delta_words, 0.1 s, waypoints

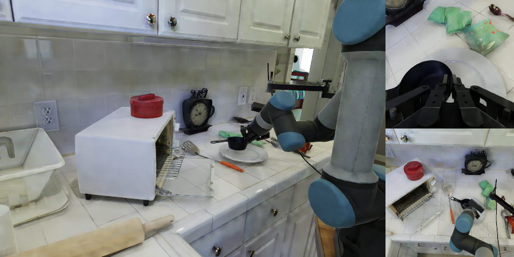R 255 357 1005, -19 73 65, 98 20 5, 5. Camera 441, 2 30 95, 100 -5 0

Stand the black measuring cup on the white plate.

R right 34 down 5 away 4 cw 5 tipleft 1 close 5
